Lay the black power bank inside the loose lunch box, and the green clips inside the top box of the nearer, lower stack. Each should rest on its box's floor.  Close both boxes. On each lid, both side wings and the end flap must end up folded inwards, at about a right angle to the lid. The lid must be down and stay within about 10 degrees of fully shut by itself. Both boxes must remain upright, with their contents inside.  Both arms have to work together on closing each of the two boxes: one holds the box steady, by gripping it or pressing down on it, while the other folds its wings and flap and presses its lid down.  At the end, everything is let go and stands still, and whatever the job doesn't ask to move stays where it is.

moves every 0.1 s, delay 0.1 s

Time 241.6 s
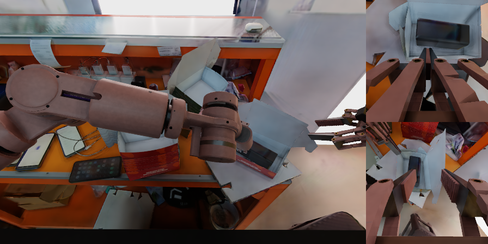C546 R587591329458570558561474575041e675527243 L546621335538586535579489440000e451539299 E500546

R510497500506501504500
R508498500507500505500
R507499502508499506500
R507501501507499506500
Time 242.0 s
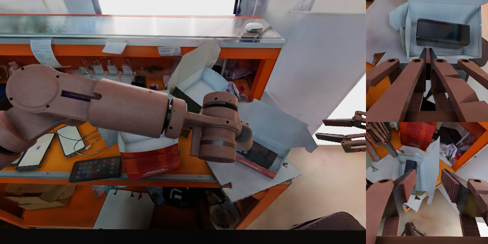C546 R591590329453560565562470573041e672533225 L546621335538586535579489440000e451539300 E500546

R505500501506500505500e495533478
R503501502505500504491
R502501503506499504491
R501502502506499504494
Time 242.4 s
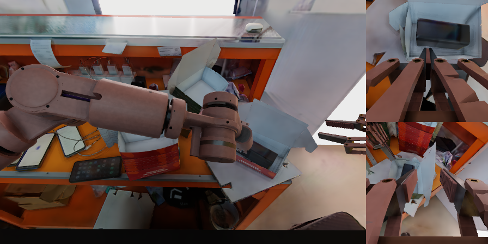C546 R593590329448550569562467571035e670546216 L546621335538586535579489440000e451539300 E500546

R501502503505500504500
R501502503504500504500
R501501502504500503500
R501501502504500503493
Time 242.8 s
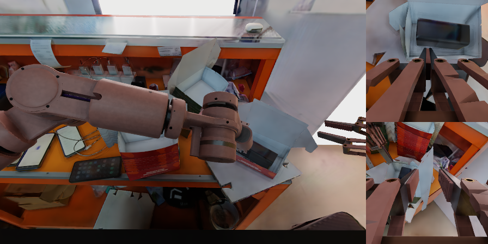C546 R594591330445542572564465569032e667558211 L546621335538586535579489440000e451539300 E500546

R501501502503499502493
R500501502502499502500
R500501501502500502500
R500501501503500502500
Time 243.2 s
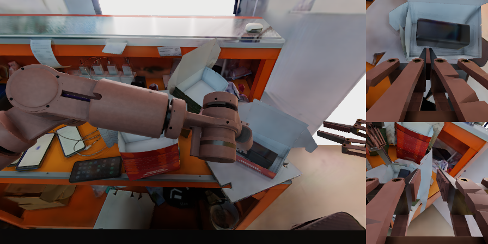C546 R594592331443537573564464568026e664566209 L546621335538586535579489440000e451539300 E500546

R501501502503500502500
R501501502502500502500
R500501501502500501500
R500501502503500501500
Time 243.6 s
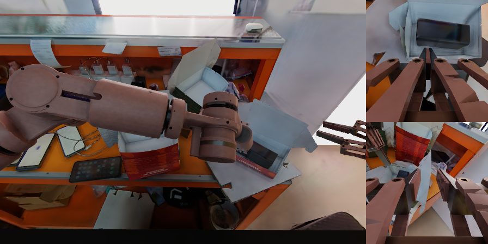C546 R594593332442533575565463567026e661572208 L546621335538586535579489440000e451539300 E500546

R500502502503499502500e491518498
R501501501503499502500
R501500501
hold
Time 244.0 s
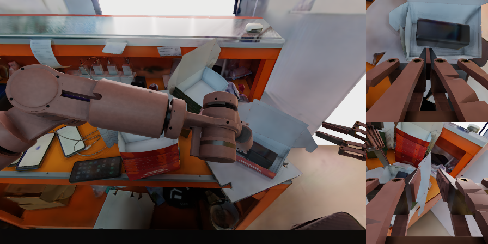C546 R594593332441529575565462566026e658578207 L546621335538586535579489440000e451539299 E500546

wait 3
L500501500
L501502500499499500500
L501502500
L501503499
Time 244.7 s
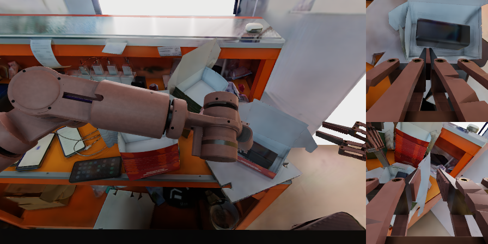C546 R594593332441529575565462565026e658579207 L547622335538586534580489441000e452540299 E500546

L501503499
L501502499
L500502500
L500502500
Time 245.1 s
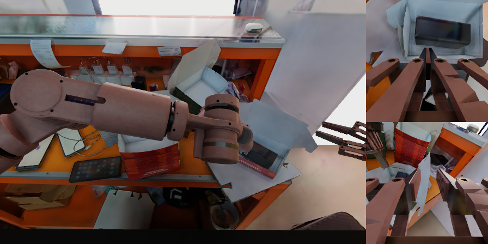C546 R594593332441529575565462565026e658579207 L547623334538586534580489441000e452540299 E500546

hold
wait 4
L500502500
L500503500
L500502500
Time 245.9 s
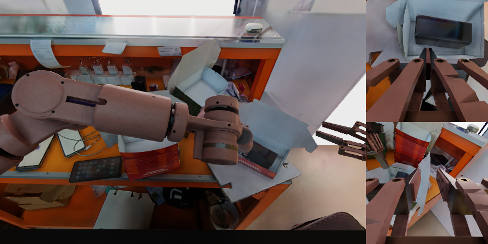C546 R594593332441529575565462565026e658579207 L547624335537586534580489441000e452541299 E500546

L500502500
L500502500
L500502500
L500502500
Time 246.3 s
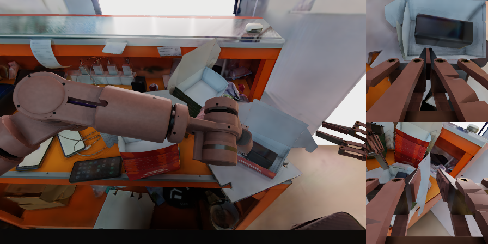C546 R594593332441529575565462565026e658579207 L547625335537586534580489441000e452541299 E500546

L500502500500499499500
L500503500
L500502501
L500502500
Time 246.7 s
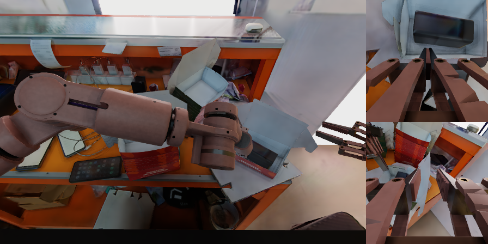C546 R594593332441529575565462565026e658579207 L547626334538586534580488441000e452542299 E500546

L500503499
L500502500
L500502501
L500502500
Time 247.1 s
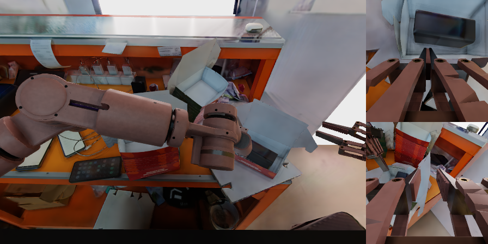C546 R594593332441529575565462565026e658579207 L547627334538586534580488441000e452542299 E500546

L500500500
L500500500
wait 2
R500500501487507518500
R500500500474513535500
R499502499471513537500
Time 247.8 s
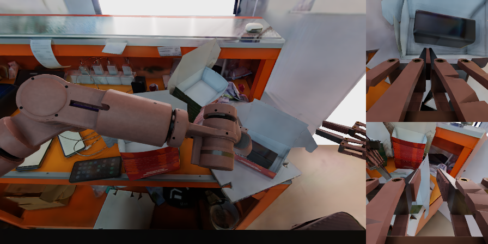C546 R594593333441527576576486564026e659576207 L547627334538586535580488441000e452542299 E500546

R499502499471513537500
R499501499471513536500
R499501499470513536500
R499502498470513537500
